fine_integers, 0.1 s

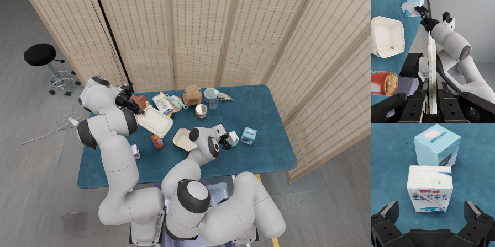R 403 -228 98, 24 -67 -71, -94 -34 0, 85. L 503 278 269, -51 -83 -21, -11 -17 98, 8. Camera -99 38 1171, 50 -1 -87, -2 -100 0
40278,-22833,9796,20952,-14613,8679,8488,50273,27805,26854,17270,-4895,-3958,781

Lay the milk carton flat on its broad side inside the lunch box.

40922,-24004,7958,20889,-14682,8659,8471,50277,27811,26864,17283,-4894,-3955,34
